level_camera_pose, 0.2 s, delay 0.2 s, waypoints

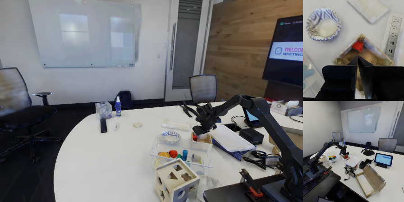R 359 580 936, -26 89 38, 84 1 55, 0. Camera 671, 1 35 94, 100 -4 0
R590645484474589538584501555000

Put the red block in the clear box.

R588656487474589539583501555000
